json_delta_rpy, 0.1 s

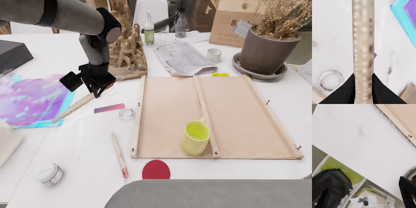R 378 -519 309, 0 0 -100, 77 64 0, 89. L 466 280 143, -3 36 -93, 58 77 28, 20. Base. Camera 65 60 503, 69 1 -72, 1 -100 -1

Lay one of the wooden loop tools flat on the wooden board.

{"left": {"position": {"x": 7.1, "y": -7.9, "z": -1.8}, "rotation": {"roll": -0.1, "pitch": -0.2, "yaw": 0.4}, "grip": 0.00}}
